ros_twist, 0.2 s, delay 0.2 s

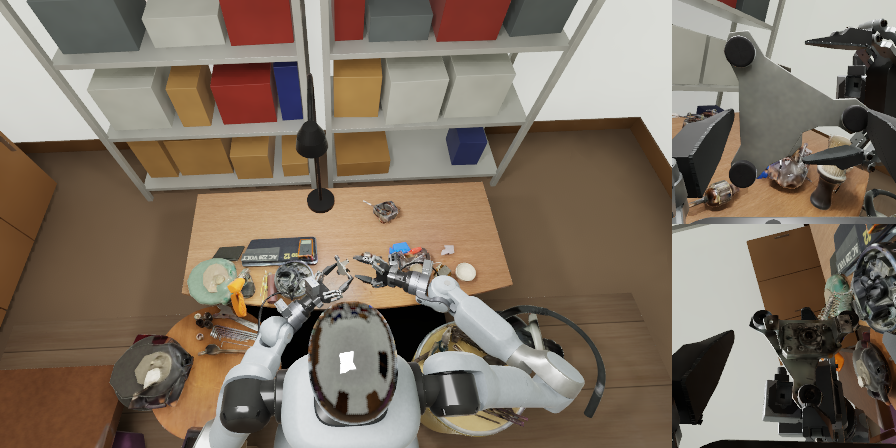R 412 -53 391, 40 89 -19, -28 -8 -96, 92. L 400 -18 388, 61 -78 15, -78 -55 29, 83. Camera -100 24 1556, 50 -2 -86, -5 -100 -1

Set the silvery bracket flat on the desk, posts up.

right_twist: {linear: {x: 0.015, y: 0.032, z: -0.006}, angular: {x: 0.00, y: 0.00, z: 0.00}}
right_gripper: {position: 0.091}
left_twist: {linear: {x: 0.000, y: 0.000, z: 0.000}, angular: {x: 0.00, y: 0.00, z: 0.00}}
left_gripper: {position: 0.042}
